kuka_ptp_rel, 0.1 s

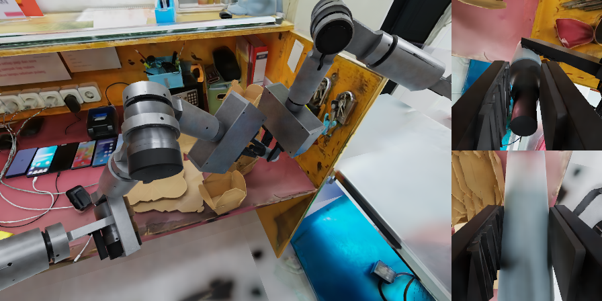R joints 11 58 34 -90 82 102 139, 538 -117 240, 18 13 -98, -85 -49 -22, 29. L joints 6 114 -57 -96 -14 110 -121, 505 -70 285, 48 -52 -70, 41 -58 71, 19. Base. Head 0 45. Camera 172 -1 610, 70 0 -71, 0 -100 1

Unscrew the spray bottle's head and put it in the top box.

R: PTP_REL {A1 0.00, A2 0.02, A3 -0.08, A4 0.01, A5 0.06, A6 0.10, A7 -0.06}
R: GRIP(20.8)
L: PTP_REL {A1 -0.24, A2 -0.26, A3 0.22, A4 -0.58, A5 -0.54, A6 0.34, A7 -1.47}
L: GRIP(4.9)
